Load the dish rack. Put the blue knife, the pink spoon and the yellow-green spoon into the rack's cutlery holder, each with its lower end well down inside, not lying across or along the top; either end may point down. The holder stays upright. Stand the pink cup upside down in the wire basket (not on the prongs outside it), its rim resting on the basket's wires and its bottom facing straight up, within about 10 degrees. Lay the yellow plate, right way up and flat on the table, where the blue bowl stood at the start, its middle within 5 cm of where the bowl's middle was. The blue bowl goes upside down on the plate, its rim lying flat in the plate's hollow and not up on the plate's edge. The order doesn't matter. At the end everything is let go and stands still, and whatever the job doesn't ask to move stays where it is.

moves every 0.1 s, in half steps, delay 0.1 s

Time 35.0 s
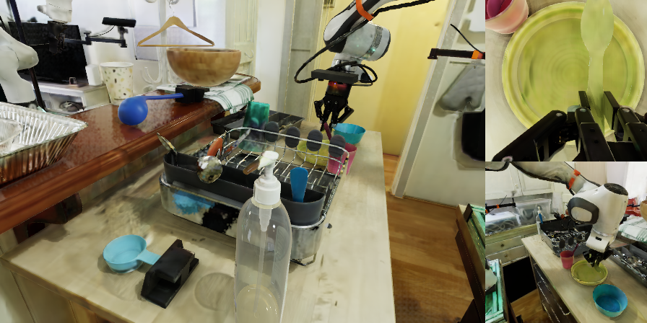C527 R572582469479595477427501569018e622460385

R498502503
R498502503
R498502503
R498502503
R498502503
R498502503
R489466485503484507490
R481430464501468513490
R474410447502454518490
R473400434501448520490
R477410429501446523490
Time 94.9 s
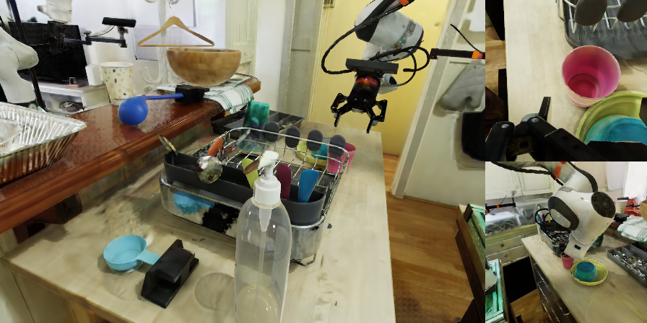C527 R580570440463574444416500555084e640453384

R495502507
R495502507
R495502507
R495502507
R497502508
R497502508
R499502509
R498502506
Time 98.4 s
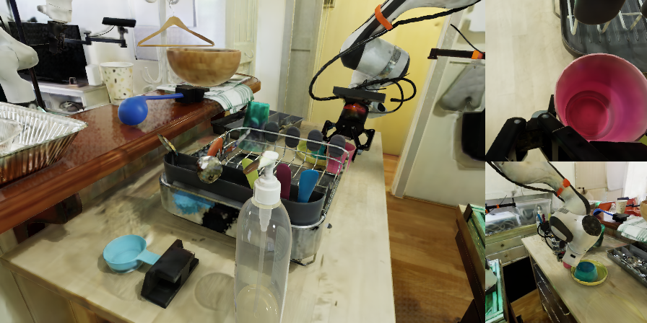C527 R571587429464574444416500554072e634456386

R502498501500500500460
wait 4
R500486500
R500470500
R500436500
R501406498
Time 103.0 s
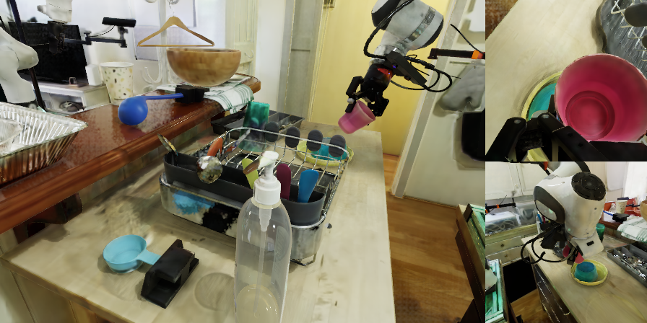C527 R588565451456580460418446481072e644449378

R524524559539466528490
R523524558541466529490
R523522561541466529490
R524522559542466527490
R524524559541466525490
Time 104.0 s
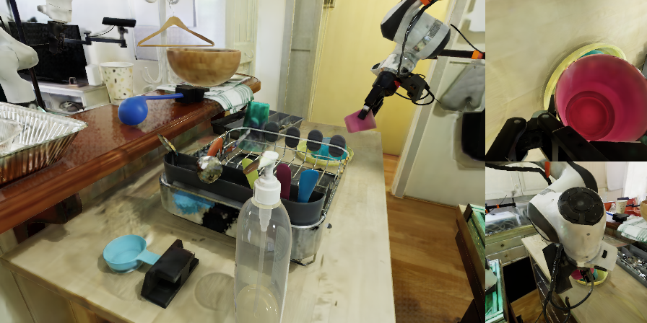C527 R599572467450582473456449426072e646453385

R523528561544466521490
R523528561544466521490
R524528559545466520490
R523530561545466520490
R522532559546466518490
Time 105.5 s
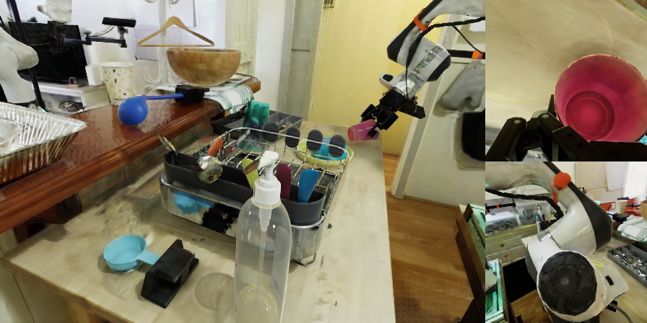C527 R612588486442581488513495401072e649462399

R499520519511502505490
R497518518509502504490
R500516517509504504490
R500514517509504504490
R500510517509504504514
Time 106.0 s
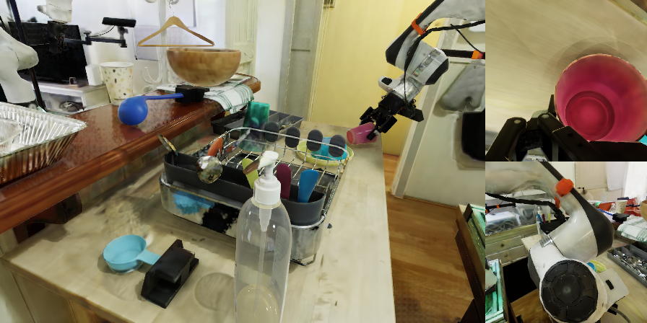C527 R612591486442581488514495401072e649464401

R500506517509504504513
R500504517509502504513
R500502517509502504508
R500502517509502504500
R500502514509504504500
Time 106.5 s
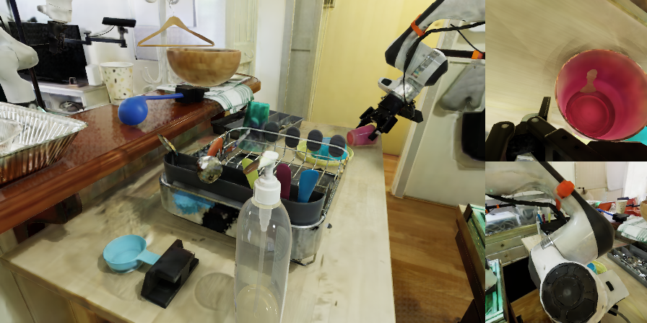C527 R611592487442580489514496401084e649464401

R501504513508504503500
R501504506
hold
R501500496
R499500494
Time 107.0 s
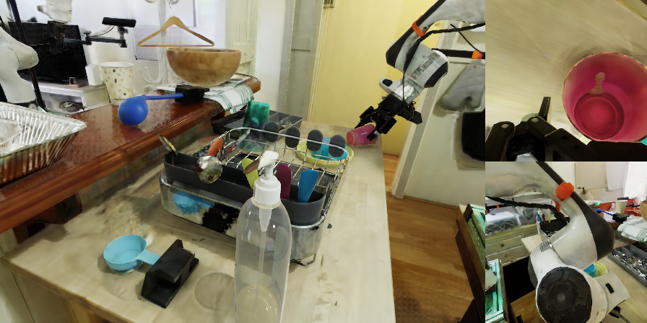C527 R611592489440580493512500401084e650465402

R500498493
R500498493
R502498494
R501496496
R500494497
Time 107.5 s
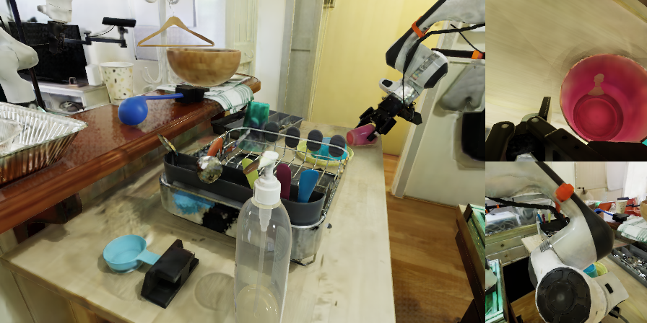C527 R611593489440580493512500401084e650465402

R500494497
R500494497
R500494497
R501496498
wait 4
R501494498502498484500
R504488498506498467500
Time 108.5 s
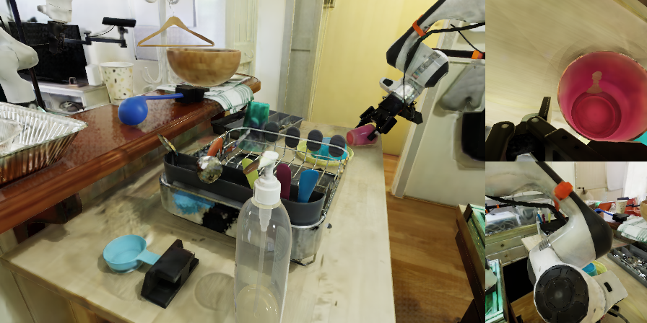C527 R612592488441580493512500401084e650464400

R505480493506496453500
R503472490508496447500
R504470488508498444500
R508472489508498444500
R513480489508500444500
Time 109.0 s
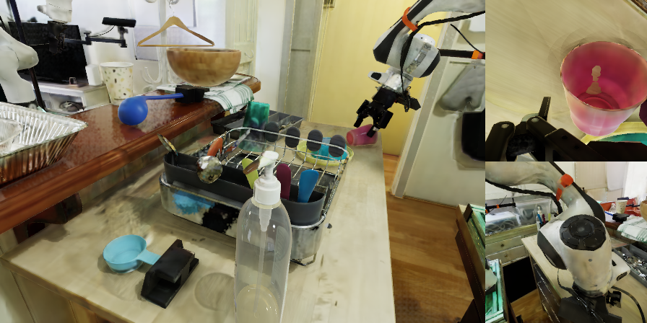C527 R611589488464593496515502401084e644459395

R513488492511500444500
R511496495511500444500
R507500497511500444500
R504502501511500444500
R504502505512500445500
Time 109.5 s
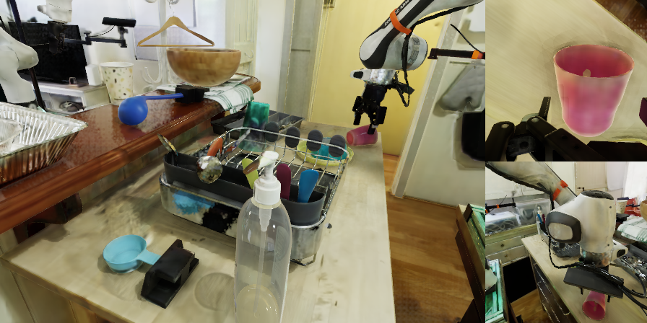C527 R611587486498600501518502402084e636457389

R505504506511500444500
R507506507509500443500
R509508511510502441500
R508506520511502439500
R506504526512500438500
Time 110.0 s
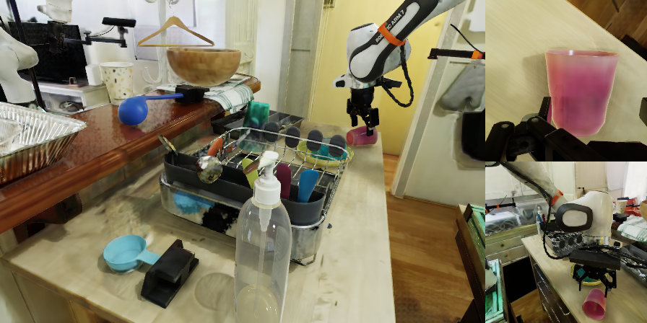C527 R610587483528596508522502402084e627458386

R505502531514500436500
R503500534516500436500
R502498536516500436500
R502498536517500438500
R501500537516500443500
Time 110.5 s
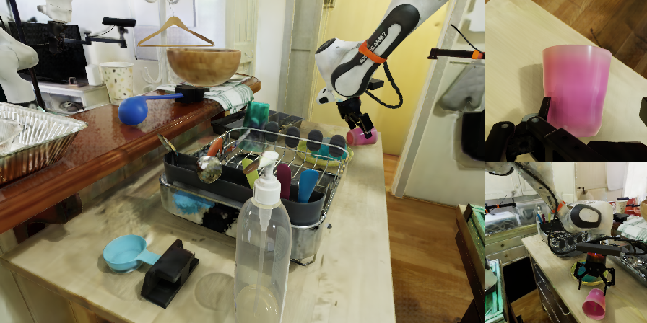C527 R610588482558581513524498403084e615465386

R505512538514500456500
R509522539513502468500
R513530536511502478500
R517530534510502483500
R511518533510502485500
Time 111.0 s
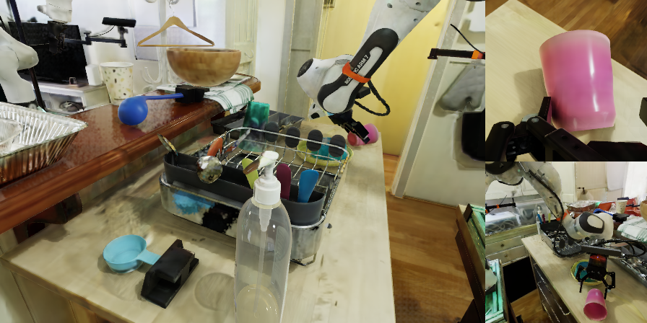C527 R611592483571569515524497403085e606473387

R504506532510500490500
R501498533510500490500
R500494532509500491500
R500494532509500491500
R501496530509500491500
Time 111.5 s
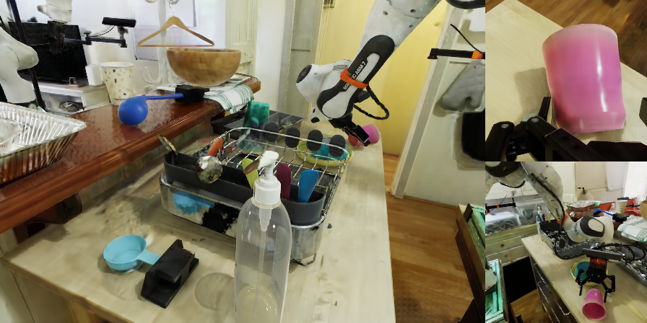C527 R612594484572567516524497403085e605475388

R503498524507500493460
R501500516505502493460
R501500508502502497460
R500498503501502498460
R500498500500500500460
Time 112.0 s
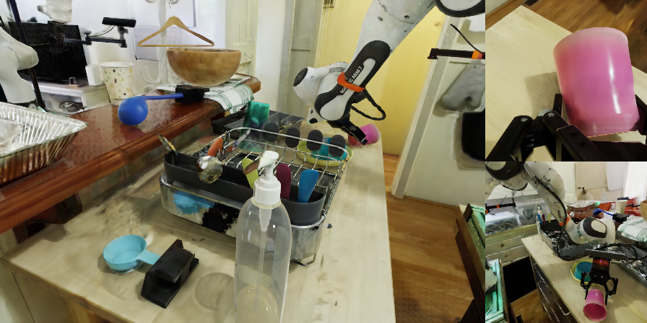C527 R612594487575564518524500403063e603478389

R500498497500500500460
R501498496499500502460
R501498496499500502460
R501498496
R499498494
R499498494
R499498494
R499484494
R499468494
R499432494
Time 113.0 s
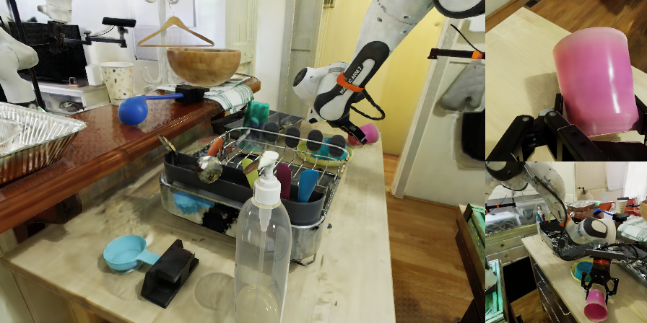C527 R612594488575564518523500403062e604477389

R501400496
R500378493
R501366491
R501404488
R502444487
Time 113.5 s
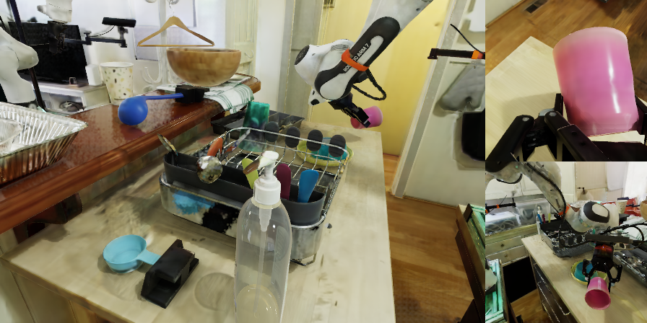C527 R611576489575564518522501402062e608470386

R505482486
R508502486497496498490
R506506487496496495490
R503502492
hold
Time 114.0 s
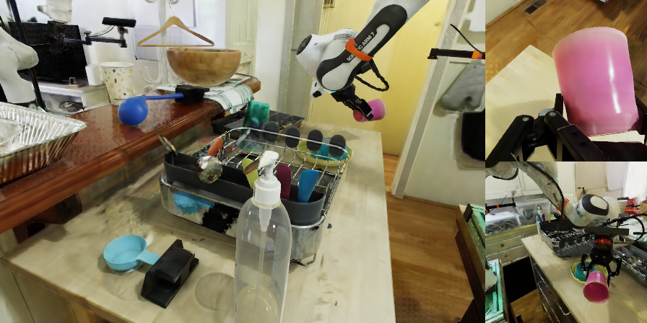C527 R612572487575564517523500403062e610467384

hold
R499498504
hold
hold
hold
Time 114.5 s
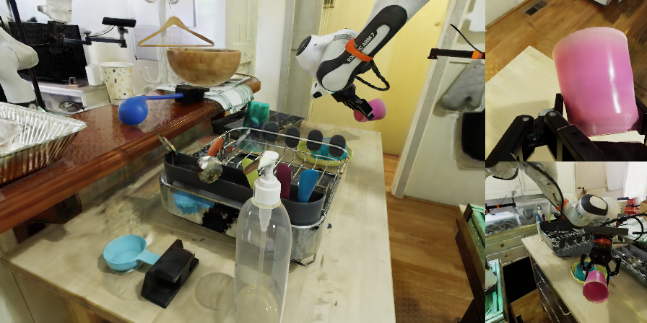C527 R612571487575563518524499403062e610466383

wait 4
R489480495515506510490
R482460484528512520490
R472444470537518527490
R469436454542522530490
R466442441543522533490
R464450433544524534490
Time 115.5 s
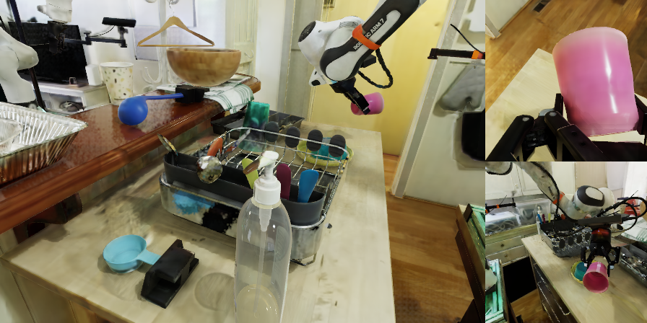C527 R607564486569568524515519403062e614461378

R462460429543524536490
R461466428541526536490
R459470427539526538490
R459472427539526538490
R458474428539526538490
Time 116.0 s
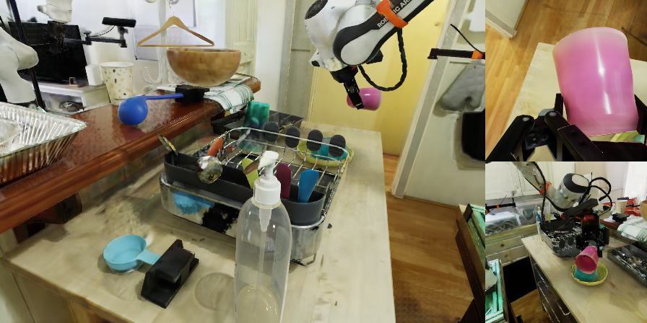C527 R597556475559574533495545411062e624452369

R458476428538526539490
R458478428537528541490
R456480427535528540490
R455480429534528542490
R453480428534528542490
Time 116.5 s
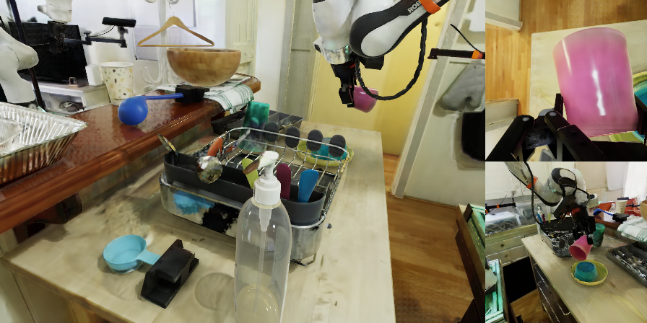C527 R587551464547577543469560426062e634446362

R454482430533528543490
R454482430532528545490
R454484430530528544490
R455484432529528545490
R455484432529528545490
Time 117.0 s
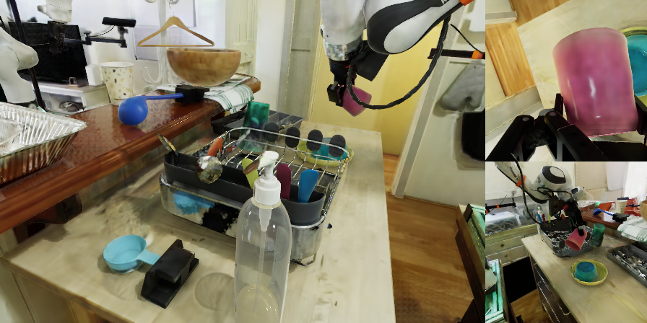C527 R577548453535578552442561446062e643443358

R454486433529528545490
R454486433526526546490
R454488433525526547490
R453488435524526549490
R455490436522528548490
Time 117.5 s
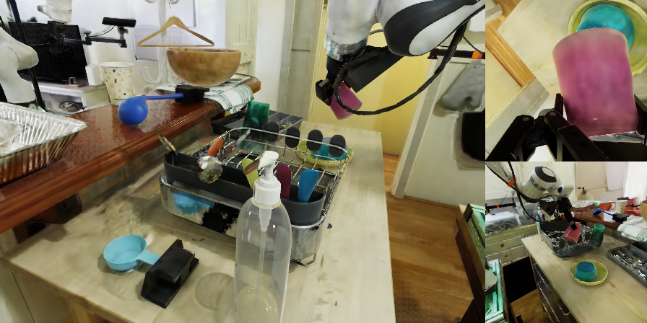C527 R566545441522576561419549467062e649442354

R455490436522528548490
R455492436521526549490
R452494436521526549490
R454494438518526550490
R452496436517524552490
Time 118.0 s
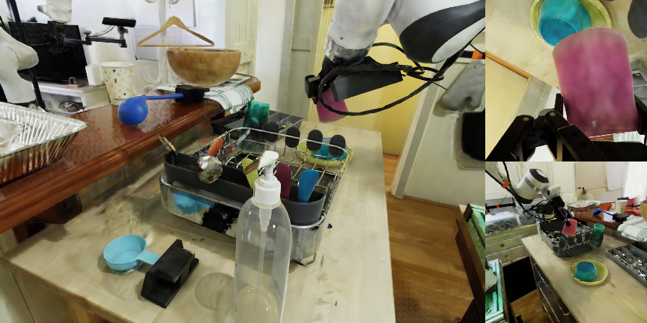C527 R556543429509572569404525486062e651442352

R451496438517524552490
R449502434515522548490
R444506431513520544490
R452508444510516534490
R452520446508512523490
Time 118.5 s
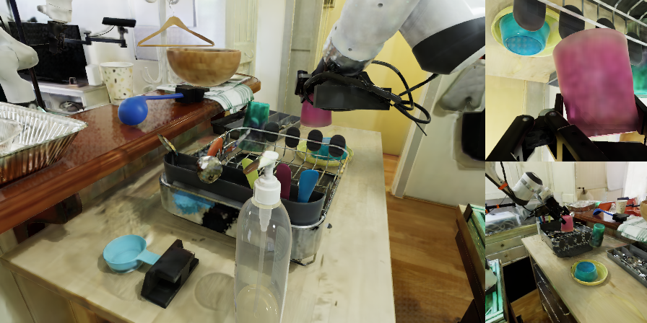C527 R545542416497566575400496499062e650442349

R450532450505510513490
R458530463505508506490
R469538481506508502490
R483544500506508499490
R491552513506508499490
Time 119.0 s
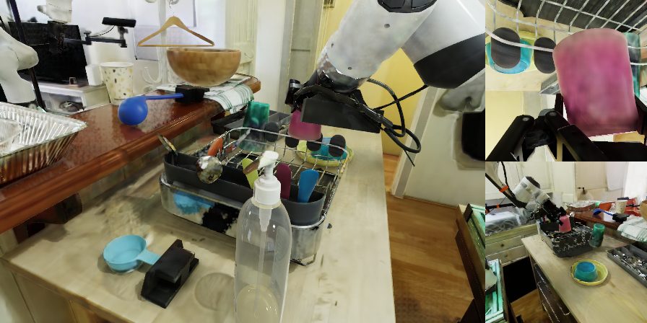C527 R539547407493565576401487502062e644442349

R494558515504506498490
R494568518503506500490
R493574520
R493560520
R494560518
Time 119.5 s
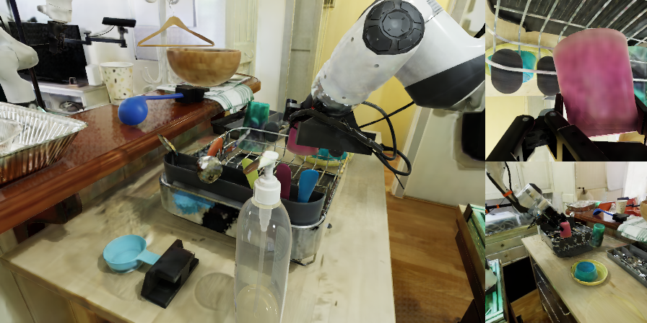C527 R539557408495564577401488503062e637444349

R494554518
R494550518
R494542515
R494538515
R494534513
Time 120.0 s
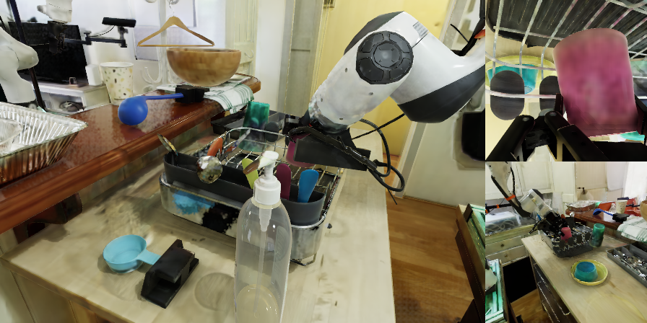C527 R540565409495564577401488504062e632445350

R494532513
R494530513
R492530514
R492528514
R492526514
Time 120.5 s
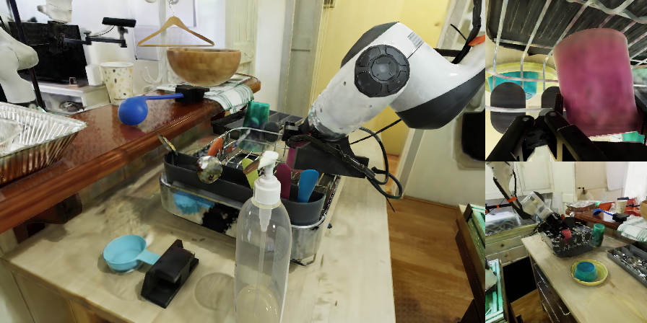C527 R540569410495564577401488504062e629446351

R491522513502502501523
R489516512502502501523
R490514510499502502523
R490510510499502502517
R490510510499502502508
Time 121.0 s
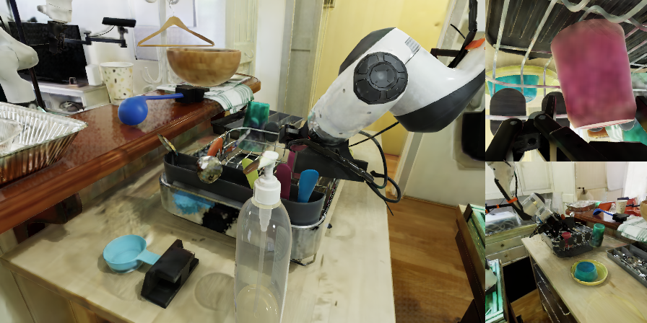C527 R540570410495563577401488504080e628446351

R492510511
R493510510
R494510508
R497506505
hold
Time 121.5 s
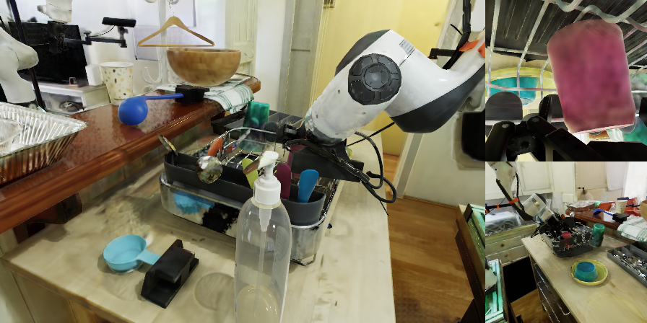C527 R539572411495564577401487505084e626447351

hold
hold
R501498498
hold
R502498497
R502498497
R502498497
R502498497
R502498497
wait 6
R503468492
R503438490
R505412486
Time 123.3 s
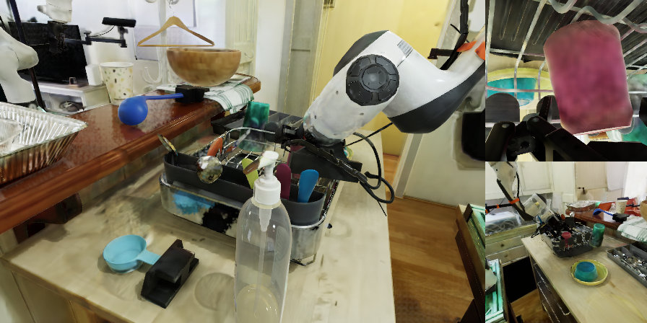C527 R538571411495564577401486504084e627447351

R512396484
R521390488494510505500
R526390494484520516500
R533394506477526523500
R537396517473530525500
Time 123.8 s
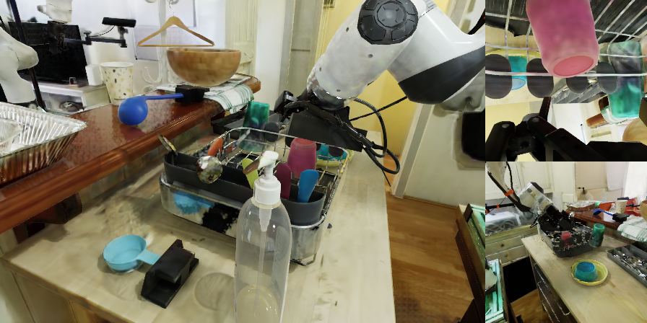C527 R536553409492566575403478509084e639443350

R546404532471532526500
R546410542469532527500
R549424552469532527500
R546432560469532527500
R546446567469532527489
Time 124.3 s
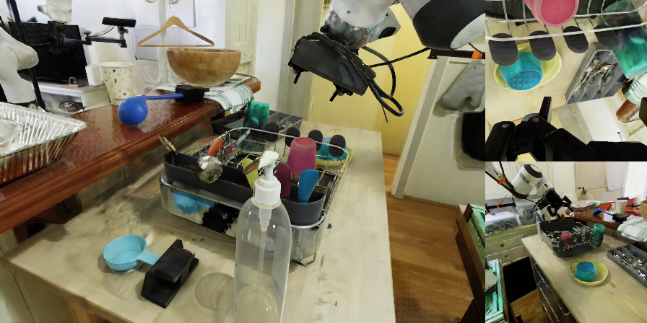C527 R543535416493576564413464534084e655442349

R545456571469534527489
R531472554474524519491
R531482556476524517462
R532488562474526519462
R525494552478520514464
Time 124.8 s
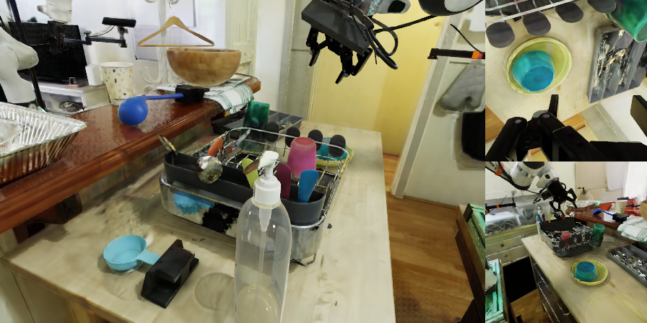C527 R552528427492584553428459555066e664442349

R529496562477524515465
R533500568474528516474
R525500555479522512482
R528506564478524514491
R529512570475528514500
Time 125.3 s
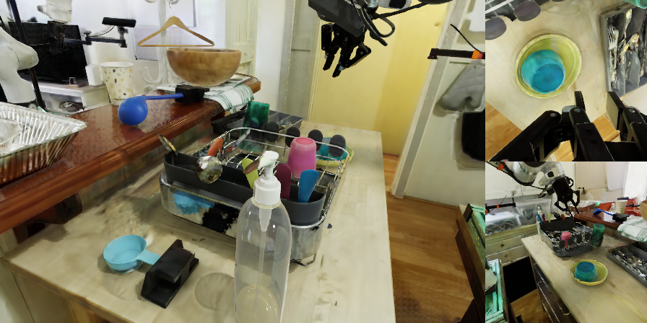C527 R559528437491590543443460572026e665442351

R522514559480524511500
R523520571479526509500
R523526575476530510500
R516522563480524508500
R519528573480526508500
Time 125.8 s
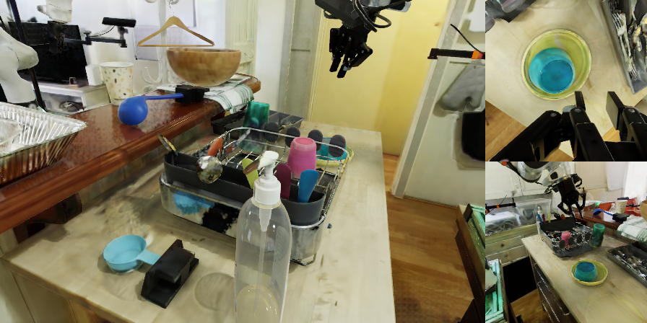C527 R566531447489594532460467585026e664442353

R522534577477530508500
R515530565481524506500
R519536573479528505500
R521542574478532507500
R515536562481526506500
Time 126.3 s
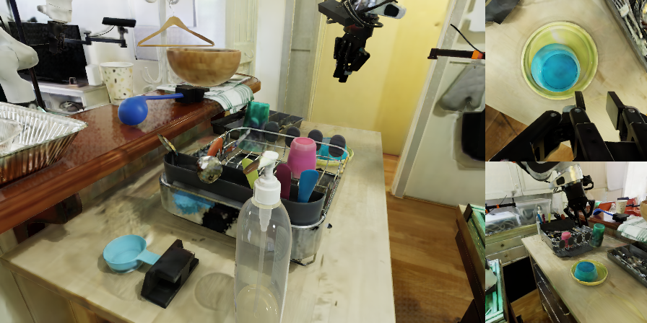C527 R572536456488597521478476595026e657442357

R519544567479528502500
R520550568476532503500
R515540558480526501500
R519550560478528499500
R519556560473530500500
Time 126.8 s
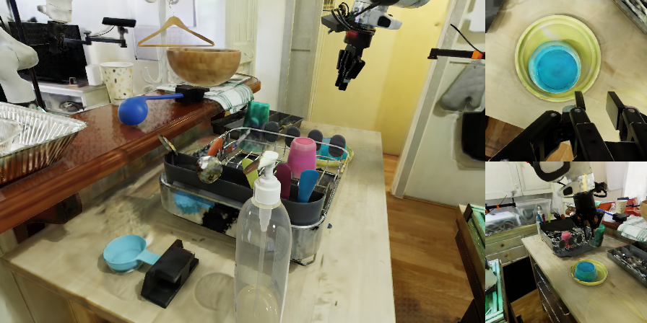C527 R577544465486598512497488599026e647444362

R514546549476524500500
R516556553477526498500
R515564555474530499500
R508554545477524498500
R509564546475526497500
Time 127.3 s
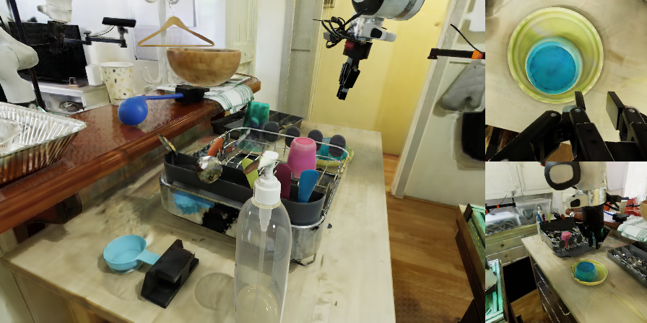C527 R581554472486599501517501599026e636447368

R508572545472530498500
R503558537477524498500
R502564536476526495500
R495564531476526495500
R491562526477528498500
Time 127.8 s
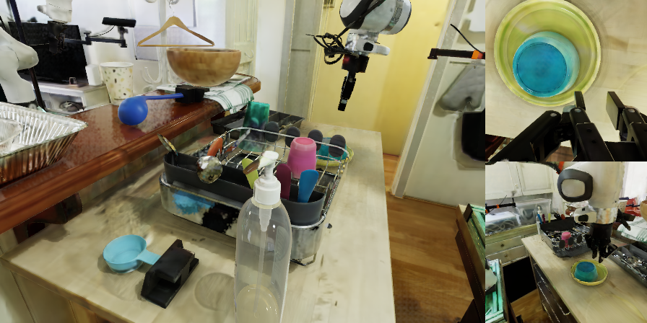C527 R585565477486599491533513594026e625454377

R489548522481520499500
R489544519484518498500
R487536515484516498500
R484532513484516501500
R485530511484514501500
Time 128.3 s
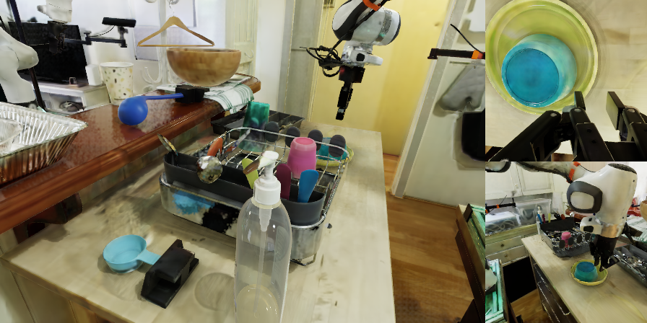C527 R586573479487598484544520587026e620460383

R487528511487512501500
R487526511487510501500
R486524510489510502500
R486524510489510502500
R486520510489510502500
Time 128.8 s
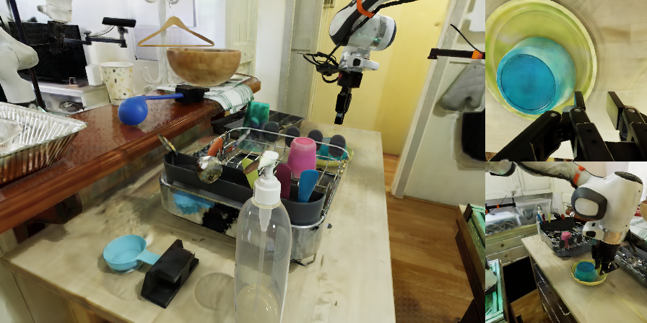C527 R586577480487597481550524584026e618463386

R485516507490506503500
R485510507492504501500
R484506506493504503500
R484504506493502503500
R485504504493502503500
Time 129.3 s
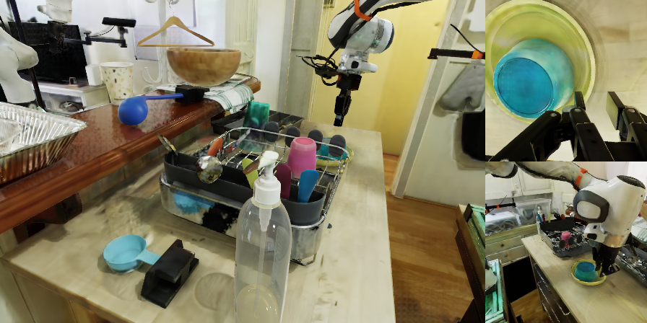C527 R586579480487597479552525582026e617465387

R488506506
R494506505
R497504505
hold
hold
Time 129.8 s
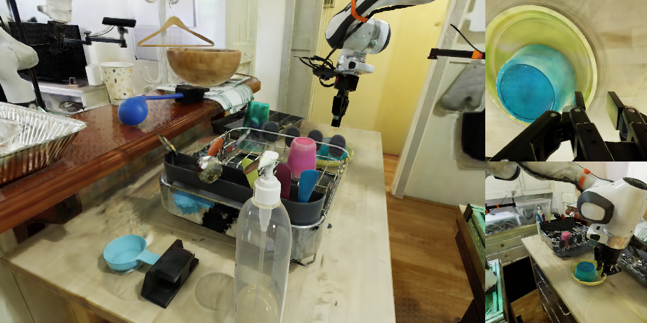C527 R584580481486596476552528581026e616467389

hold
R502496497
R502498497
R502498497
R502498497
R502498497
R502498497
R499528494
R497554490
R497562490
R496572495
